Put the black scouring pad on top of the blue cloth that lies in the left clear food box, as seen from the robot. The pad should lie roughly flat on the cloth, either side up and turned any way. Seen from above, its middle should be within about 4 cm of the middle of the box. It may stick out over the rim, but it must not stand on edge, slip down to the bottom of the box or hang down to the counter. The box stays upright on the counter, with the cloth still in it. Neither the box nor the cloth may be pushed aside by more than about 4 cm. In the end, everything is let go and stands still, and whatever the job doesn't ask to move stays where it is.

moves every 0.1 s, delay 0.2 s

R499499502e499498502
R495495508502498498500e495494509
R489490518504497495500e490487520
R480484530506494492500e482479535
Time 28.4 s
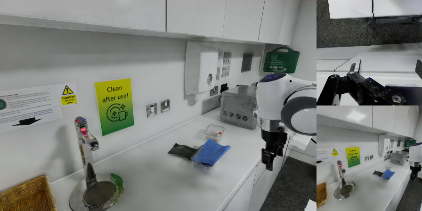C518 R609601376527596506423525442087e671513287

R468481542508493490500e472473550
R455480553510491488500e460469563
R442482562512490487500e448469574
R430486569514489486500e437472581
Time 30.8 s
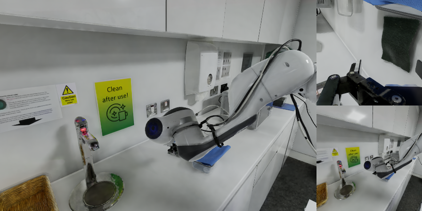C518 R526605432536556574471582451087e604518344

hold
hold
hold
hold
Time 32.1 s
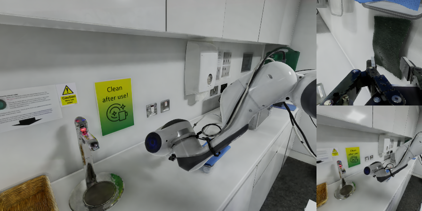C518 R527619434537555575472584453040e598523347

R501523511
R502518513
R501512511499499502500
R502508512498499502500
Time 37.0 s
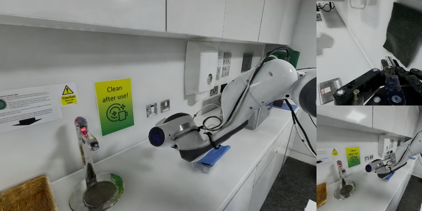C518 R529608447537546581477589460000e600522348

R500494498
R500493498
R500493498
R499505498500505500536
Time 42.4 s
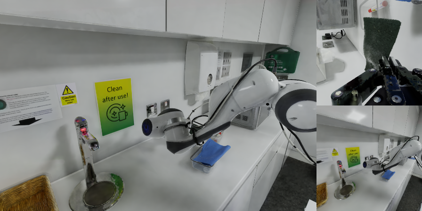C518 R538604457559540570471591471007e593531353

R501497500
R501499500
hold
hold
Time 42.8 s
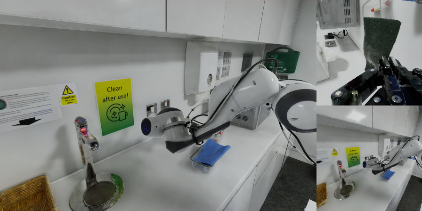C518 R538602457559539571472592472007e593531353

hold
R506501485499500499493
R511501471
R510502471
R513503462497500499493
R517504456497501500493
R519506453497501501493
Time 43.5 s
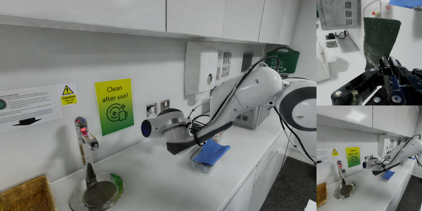C518 R539601453560538571475592471007e594529351

R522508448496502501493
R523509446496502501493
R523509448496502501493
R523512448496502501493
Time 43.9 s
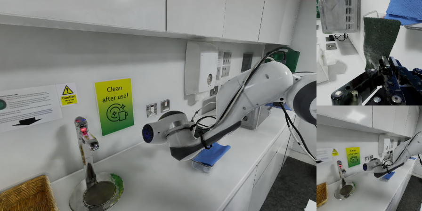C518 R542602442560538570477592469007e597524347

R524514447497502501493
R523515450497502502493
R521517455498502502493
R519518463498502502493
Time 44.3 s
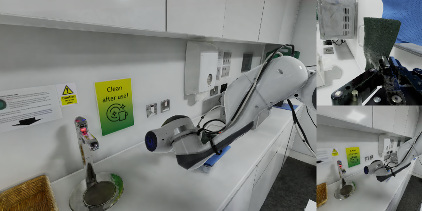C518 R546604428561539569479592466007e601519342

R517517469499502503493
R515516475499502503493
R512513479499502503493
R509513483499502503493
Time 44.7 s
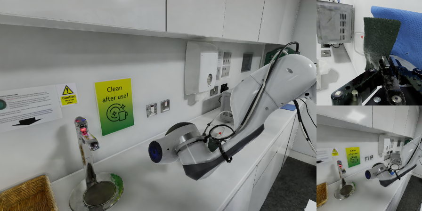C518 R549608419561539569480592465007e603517340

R507513486499502504493
R506514487499502504493
R505515488499502504493
R503516489499502504493
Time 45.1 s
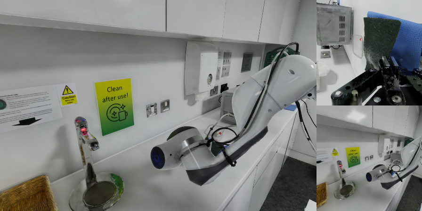C518 R551610417561539569481592465007e603517339

R502516490498502504493
R501514491498502504493
R500513492498502504493
R500512492498502504493
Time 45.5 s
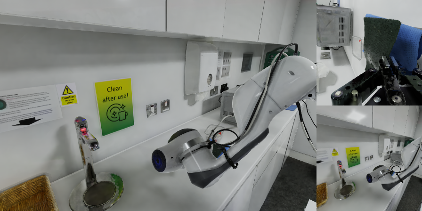C518 R552612416562538569481592466007e603517339

R499512492498502504493
R499512493499502504493
R499510494499501504493
R500507497
R500504498
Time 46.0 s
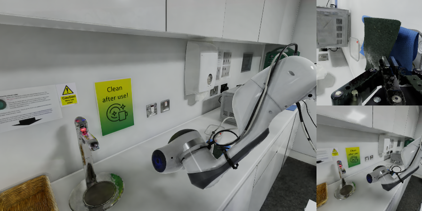C518 R552614414562540568479591465007e603517339

hold
hold
hold
hold
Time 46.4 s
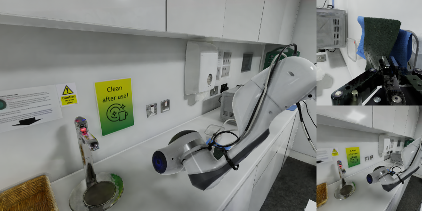C518 R552615413561542567477591465007e603517339

R500499501500500500523
R500499501500500500523
R500499501500500500523
R500499501500500500513
hold
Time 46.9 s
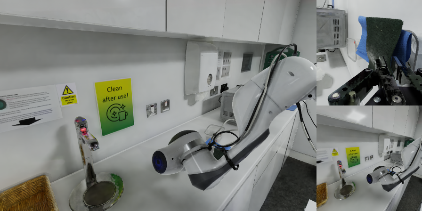C518 R552615413561542567477591465021e603517339

hold
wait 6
R495495494
R490490489
R483480482500500500540
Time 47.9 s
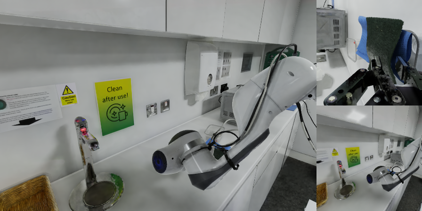C518 R552615413561542567477591465030e603517339

R479471476500501499540
R480458475500501498540
R482449476500501497540
R489460483499502497536
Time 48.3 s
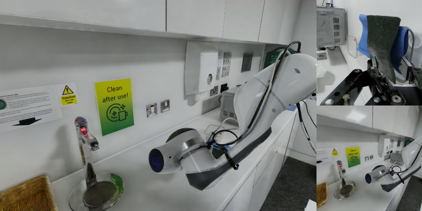C518 R548611409559543568475590465046e604516337

R495475490499502497527
R500490495499502497517
R502498498499502496508
R503500498499502496500
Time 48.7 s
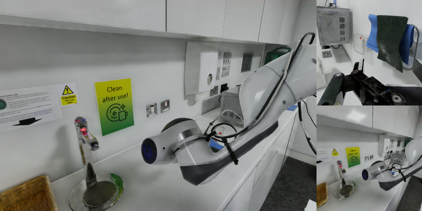C518 R543600405559543568474590465083e605514335

R503500498499502496500
R501500498500501497500
hold
R498500500
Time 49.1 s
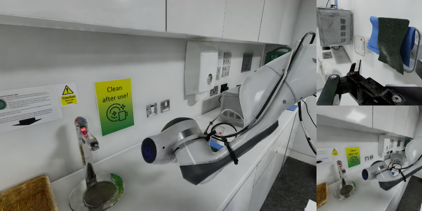C518 R544599404560542567476590465087e605514335

R498500500
hold
hold
hold
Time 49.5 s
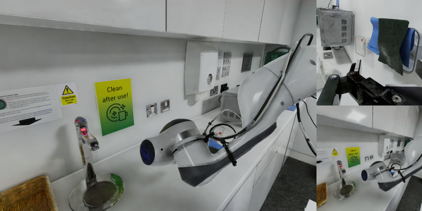C518 R544599404561541567477591465087e604515335

hold
hold
hold
hold
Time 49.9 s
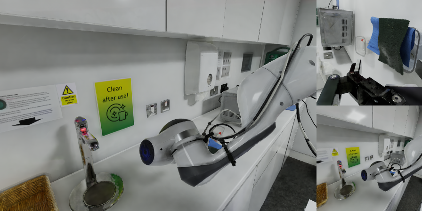C518 R544599404561541567477591465087e604515335

hold
hold
hold
hold
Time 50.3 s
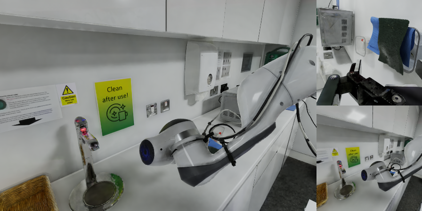C518 R544599404561541567477591465087e604515335

hold
hold
hold
hold
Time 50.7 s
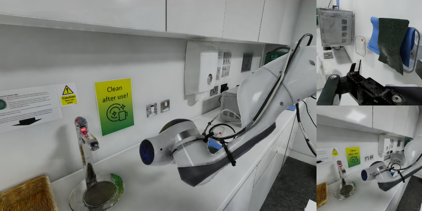C518 R544599404561541567477591465087e604515335

done
